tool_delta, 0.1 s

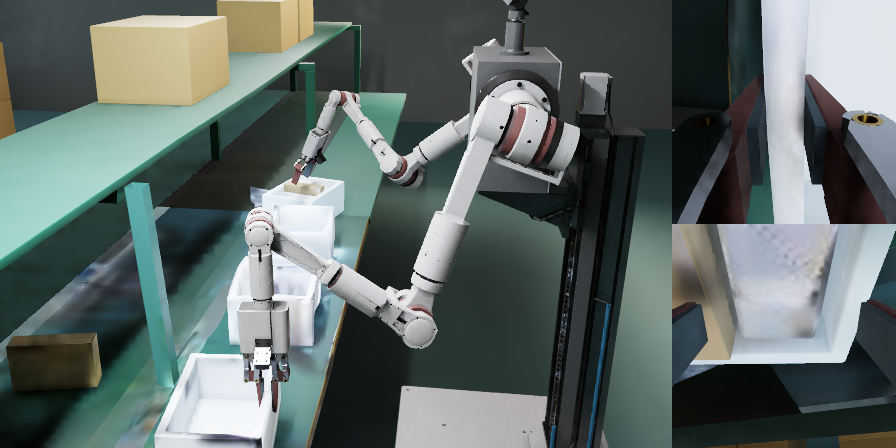R -122 712 2384, -37 91 19, -42 1 -91, 75. L -121 750 1127, 2 100 -2, -100 2 3, 14. Base. Camera 872, 0 34 94, 100 0 0

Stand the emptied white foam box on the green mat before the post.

R500500500500500500501 L426505507500500500486
